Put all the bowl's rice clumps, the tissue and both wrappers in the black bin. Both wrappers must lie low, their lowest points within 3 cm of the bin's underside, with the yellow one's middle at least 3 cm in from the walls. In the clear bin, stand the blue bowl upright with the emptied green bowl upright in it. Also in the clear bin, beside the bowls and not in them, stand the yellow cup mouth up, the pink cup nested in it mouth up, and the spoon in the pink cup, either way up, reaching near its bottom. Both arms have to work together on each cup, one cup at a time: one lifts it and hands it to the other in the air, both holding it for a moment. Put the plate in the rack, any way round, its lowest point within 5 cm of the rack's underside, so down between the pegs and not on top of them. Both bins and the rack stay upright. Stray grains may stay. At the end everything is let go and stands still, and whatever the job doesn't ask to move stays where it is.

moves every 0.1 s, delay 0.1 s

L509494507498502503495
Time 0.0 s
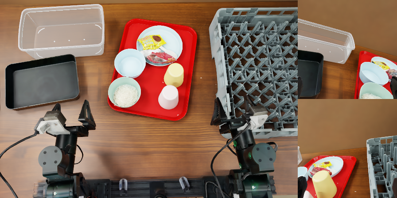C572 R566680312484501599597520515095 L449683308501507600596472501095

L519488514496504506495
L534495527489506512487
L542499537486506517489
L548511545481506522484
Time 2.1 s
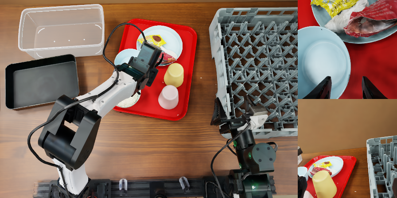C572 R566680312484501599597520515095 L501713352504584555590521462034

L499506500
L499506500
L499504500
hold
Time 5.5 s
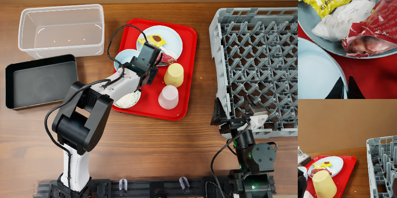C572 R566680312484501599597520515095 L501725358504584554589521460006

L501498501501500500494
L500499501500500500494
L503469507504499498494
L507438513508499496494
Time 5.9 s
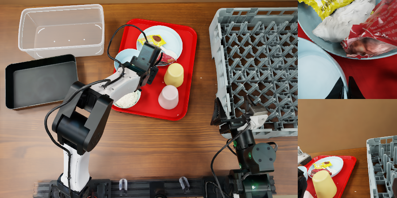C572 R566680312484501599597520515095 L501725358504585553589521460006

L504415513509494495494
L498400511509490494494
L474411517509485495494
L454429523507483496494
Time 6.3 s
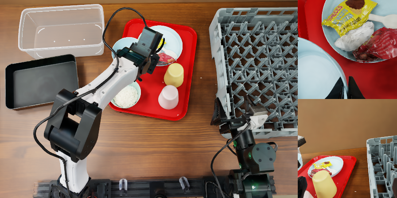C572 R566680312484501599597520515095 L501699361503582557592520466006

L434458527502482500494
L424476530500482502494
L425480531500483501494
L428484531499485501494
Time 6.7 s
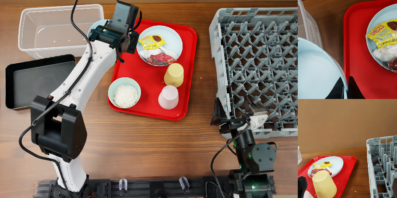C572 R566680312484501599597520515095 L478686370492581557597519486006

L428494531498486502494
L428501531498487502494
L428510531498488501494
L429516531498488501494
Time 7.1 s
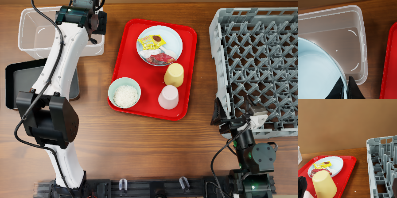C572 R566680312484501599597520515095 L452681381481581556598520505006

L430523530497488500494
L431527530497489500494
L439537529497490500494
L446545528498492499494
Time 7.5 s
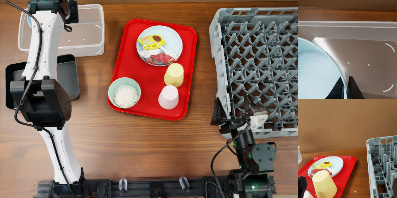C572 R566680312484501599597520515095 L426686391472581552596520521006

L468564518495496499494
L485580511493499499494
L497574505493501499494
L503570499492502499494
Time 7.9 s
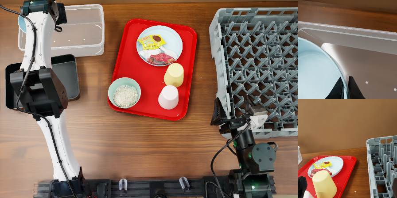C572 R566680312484501599597520515095 L416703397469581549594520526006

L503550497494502499494
L503532496495501499494
L503521496496501499494
L502519497497501499494
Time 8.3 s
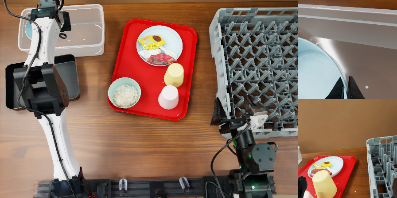C572 R566680312484501599597520515095 L416711397469583547594521525006

L502519497497501499494
L502519497497501499494
L502518496496501499494
L502514497497501499494
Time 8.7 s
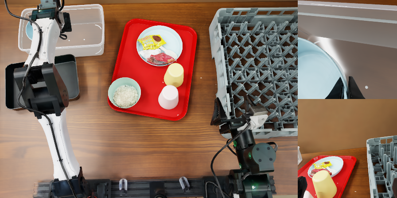C572 R566680312484501599597520515095 L417713397470583546595520525006

L501509498
L500503499
hold
hold
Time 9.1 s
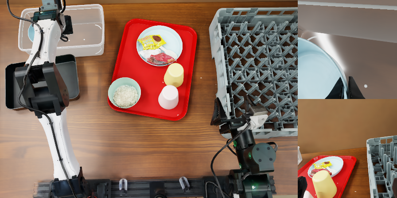C572 R566680312484501599597520515095 L417716396471584545595520524006

hold
L501497504506499499494
L502495508511499498494
L502513501505499497494
L502520498501499497494
L501507501502498498494
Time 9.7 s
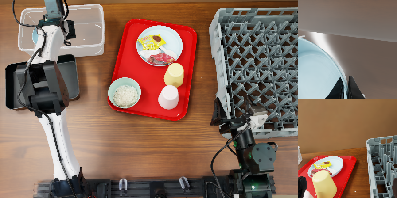C572 R566680312484501599597520515095 L418724397472583549595518523006

L501503500
hold
L500502499
L500502499
L500502499
L500502499
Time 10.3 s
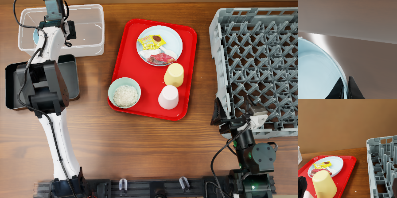C572 R566680312484501599597520515095 L418724398472582550595518524006

L500502499
L501502498
L501502498
L500502498
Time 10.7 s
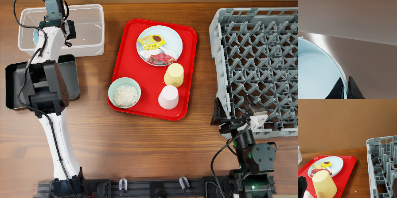C572 R566680312484501599597520515095 L418724398472582550595517526006

L500502498
L501502498
L501502498499500500515
L500502498499500500515
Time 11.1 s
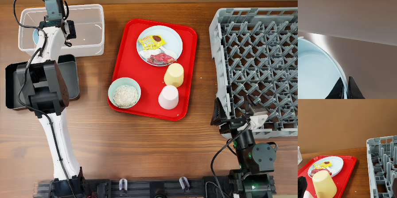C572 R566680312484501599597520515095 L418724398472582550595517526009

L500501499500501500511
L499496503
L500495503
L500494503
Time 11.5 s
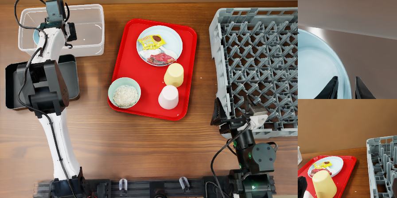C572 R566680312484501599597520515095 L418726397472583548595517526020

L499460507506501501500
L499426511510502502500
L502410495508505502500
L504395483508509503500
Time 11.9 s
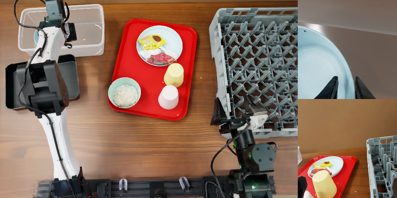C572 R566680312484501599597520515095 L419722395474584546596516525020

L518400467508512503500
L531421454506514503500
L546458445502515503505
L558482445502516502505
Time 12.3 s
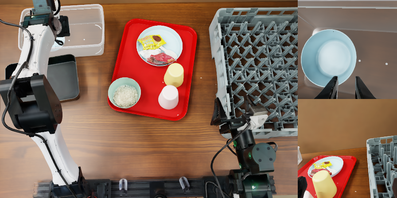C572 R566680312484501599597520515095 L425697381477581553597517516022

L566493444501516502500
L565494443502514502500
L561489445503513502500
L559488445504512501500
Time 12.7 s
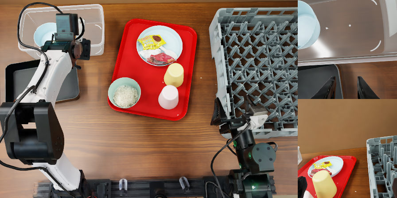C572 R566680312484501599597520515095 L446700363486583553598518498024

L556489446505510501505
L555491445505509501505
L555493445504508501500
L554493446504507501500
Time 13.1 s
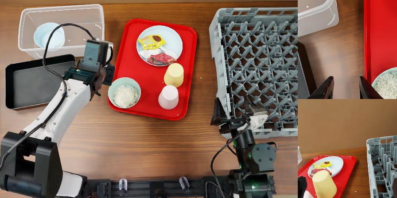C572 R566680312484501599597520515095 L468701343495584555597518481029

L552494446504506500500
L550496444503505500500
L544512457501505502505
L538527470500505503505
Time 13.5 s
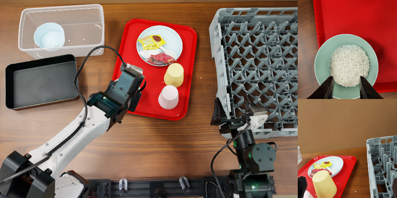C572 R566680312484501599597520515095 L490703324503584554592518466030

L519534494500501503500
L505535509500499504500
L497520511502497503500
L494507507502498502500
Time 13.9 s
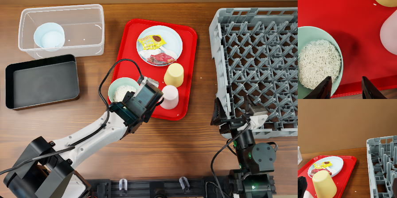C572 R566680312484501599597520515095 L499715321505585552590519461033

L494499505503498502500
L494497505503498502500
L495497504502498502500
L495497504502498502500
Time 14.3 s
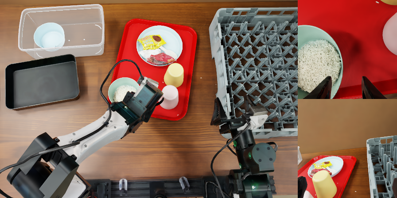C572 R566680312484501599597520515095 L498715321504585553590519462033

L496497503
L497498503
L498498502
hold
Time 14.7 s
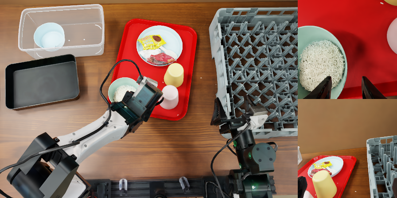C572 R566680312484501599597520515095 L497715322502584554591521463033

hold
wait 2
L501510508
L502521515
L502528519
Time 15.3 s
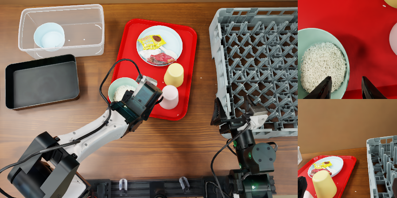C572 R566680312484501599597520515095 L497716325502583556591521465033

L503529517499502500500
L503519509
L502512500498503500500
L502507495497503500500
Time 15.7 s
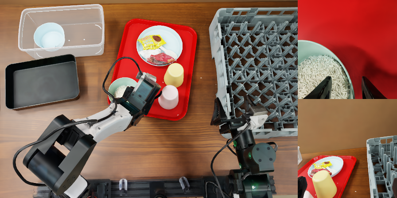C572 R566680312484501599597520515095 L497723330501583556591522466033

L502507495497502500500
L502507495497502500500
L502507495497502500500
L502506495497502500500
L502506495497502500500
L502505496
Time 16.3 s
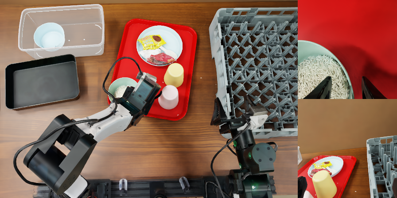C572 R566680312484501599597520515095 L497723330501583556591522465033

L502504497
L501503498
hold
hold
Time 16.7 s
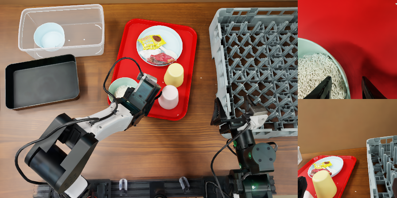C572 R566680312484501599597520515095 L498724329502584554591521464033

hold
L500500499501500500474
L500500499501500500474
L499500500500500500489
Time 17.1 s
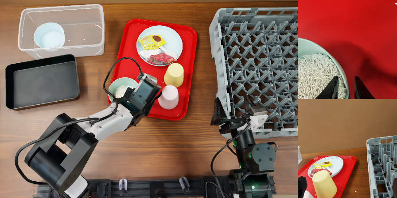C572 R566680312484501599597520515095 L497725329502584554591521463006

hold
hold
hold
L501499500501500499494
L500499500501500499494
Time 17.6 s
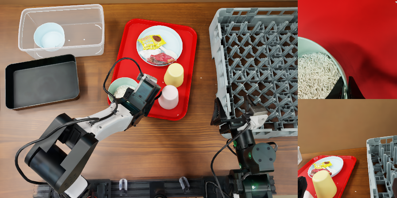C572 R566680312484501599597520515095 L497725329502584554590522463006

L500499500500500500495
L500499500500500500495
L500499500500500499495
L505471506504499496495
L510443512507500493495
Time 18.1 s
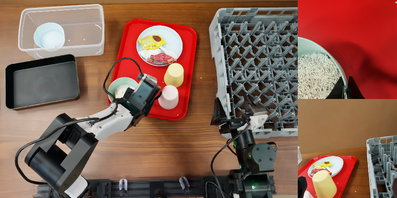C572 R566680312484501599597520515095 L497725328502584554590522463006

L496427518509498490495
L484417528513496487495
L453444528509495489495
L434472524505497492495
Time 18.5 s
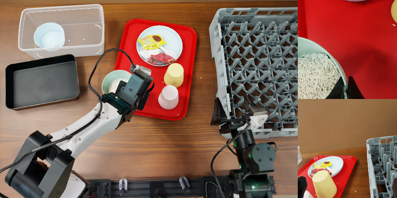C572 R566680312484501599597520515095 L489706333506580559594515470006

L426487523503499494495
L430490522503502494495
L435483530505504493495
L436480537507505492495
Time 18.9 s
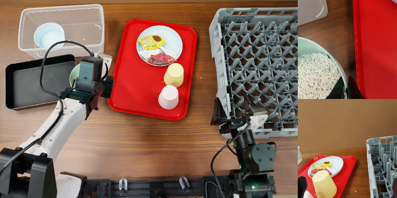C572 R566680312484501599597520515095 L460706340505580559598509480006

L438478539508506492495
L440477540508506492495
L454477532508507493495
L466479526507507495495
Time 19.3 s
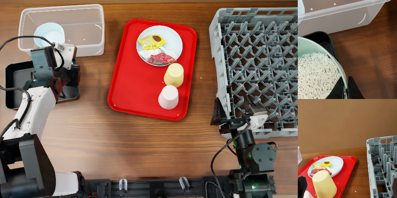C572 R566680312484501599597520515095 L435703349509578562599501484006

L487490513504507496495
L500499504502506497495
L504499502501505498495
L503499502501503498495
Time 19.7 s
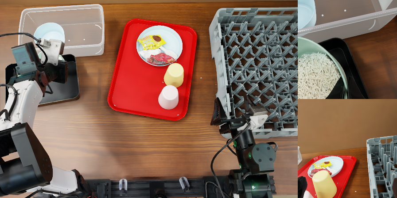C572 R566680312484501599597520515095 L432703350513577563598499481006

L502499502
L501499502
hold
hold
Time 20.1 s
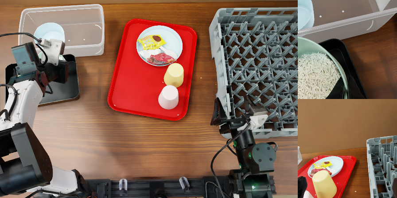C572 R566680312484501599597520515095 L433703350515576563598498479006

hold
L500498502
L500497502
L499497502
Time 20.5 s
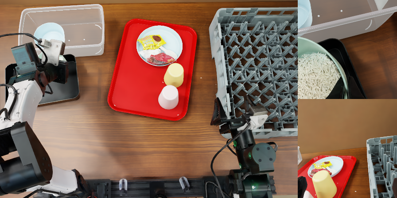C572 R566680312484501599597520515095 L433703350516576563598497478006

L499497502
L499497502
L499497502
L499497502
L495487508503496495495
L491477515506493489495
L488474516506486477495
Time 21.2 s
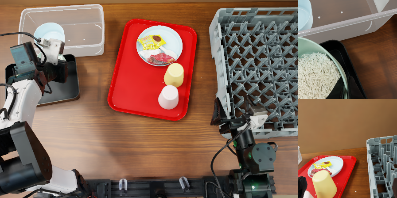C572 R566680312484501599597520515095 L431700352517574565598495480006

L489477513505482468495
L492484509503479460495
L495488506501479456495
L496491503500479453495
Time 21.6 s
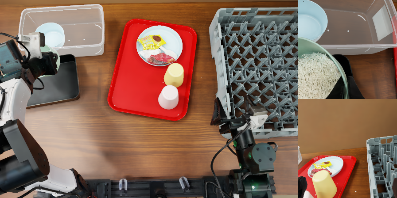C572 R566680312484501599597520515095 L426695356523565573595469497006

L495495500499479451495
L493501497497481449495
L490506494495483447495
L487512492494485445495
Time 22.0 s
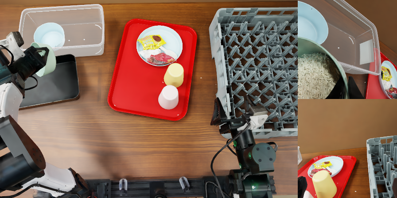C572 R566680312484501599597520515095 L419690358530547583573433512006

L486515491494488444495
L486520489492492443495
L486522488490495443495
L484514489490499444495
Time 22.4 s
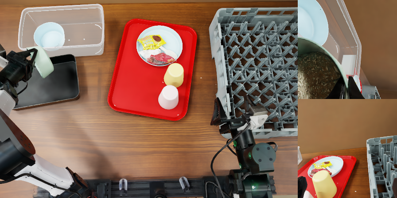C572 R566680312484501599597520515095 L408693358536529589531407519006

L482505491490503445495
L483499493488507447495
L485494495487510450495
L492493495489511458495
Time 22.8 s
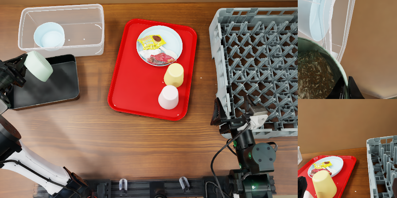C572 R566680312484501599597520515095 L397697357547513587476407526006

L498495494489511465495
L506504492489509473495
L511510490490506481495
L510509492493504488495
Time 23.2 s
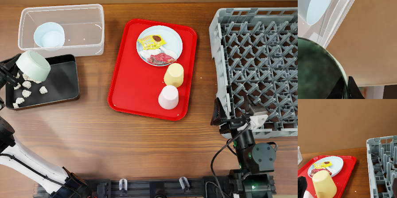C572 R566680312484501599597520515095 L396696356556504583455418535006

L508508494495502492495
L506509495495501493495
L506509495496501494495
L506509495496501495495
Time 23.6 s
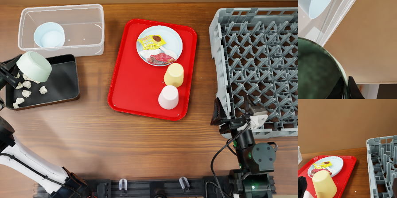C572 R566680312484501599597520515095 L396696355557504582453420537006

L505509495496500495495
L504509496497500496495
L503506498498500498495
L501503499
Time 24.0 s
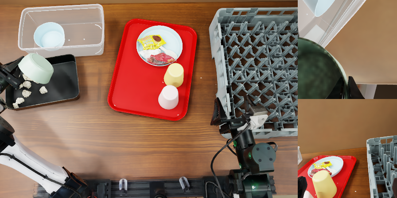C572 R566680312484501599597520515095 L398698354558504582450423539006

hold
hold
hold
R493493506496500499500 L500486500502496508495
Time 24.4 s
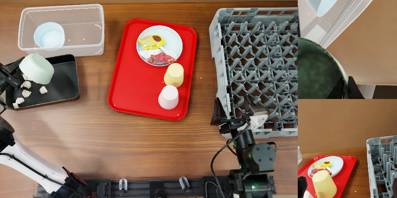C572 R566680312484501599597520515095 L398698354558504582450423539006

R486486512493499498500 L500472501504492515495
R475487524483500495500 L499459504506486529495
R470487534477502492500 L497450509508482540495
R466495541471503490500 L495445517508482549495
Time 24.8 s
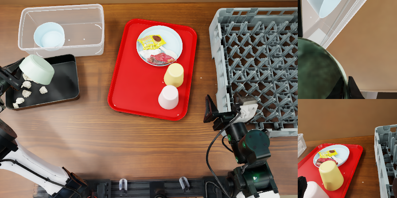C572 R556682318477525594597518519095 L398692353548513587456418537006

R466499543469504490500 L496446525505484553495
R464497544469504491494 L499446529501490554495
R460494545470503492494 L499439533501496557495
R458494545471503493495 L501441536499504556495
